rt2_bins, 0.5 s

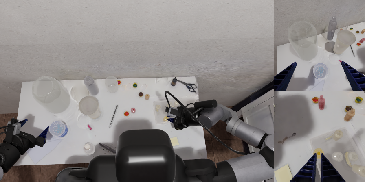R 298 -173 72, 16 62 -77, 96 -27 -1, 11. L 245 423 282, 77 -30 -56, -35 -94 2, 103. Camera 42 -5 1254, 33 -1 -94, -4 -100 0

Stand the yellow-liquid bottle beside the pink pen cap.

0 128 138 143 128 128 127 255 128 128 128 128 128 128 0
